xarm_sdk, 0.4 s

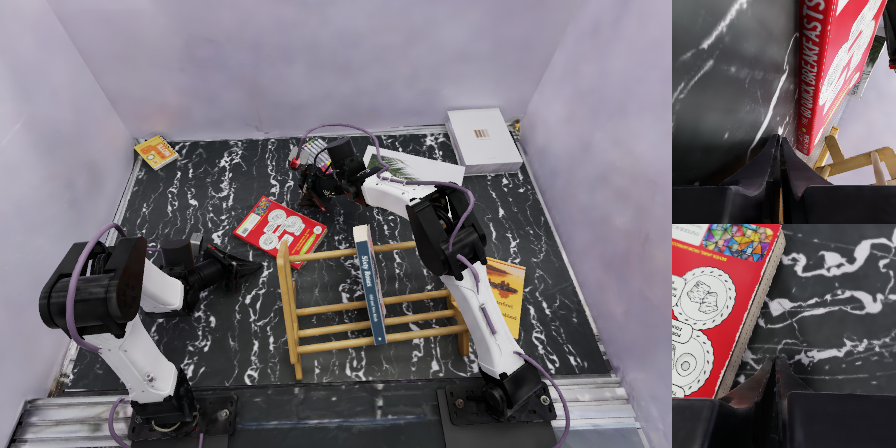R 489 81 34, 23 84 -49, 97 -26 2, 0. L 324 192 9, 64 -58 -50, 40 -30 87, 0. Camera -119 4 830, 56 -1 -83, -4 -100 -2
right.set_servo_cartesian([489.1, 81.4, 33.5, 178.1, -60.3, 76.9])
right.set_gripper_position(0)
left.set_servo_cartesian([323.6, 191.6, 9.4, 120.0, 2.4, 49.4])
left.set_gripper_position(0)

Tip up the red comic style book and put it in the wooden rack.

right.set_servo_cartesian([472.6, 87.1, 12.8, 180.1, -59.3, 74.6])
left.set_servo_cartesian([337.5, 187.4, 8.1, 119.6, 0.9, 50.0])
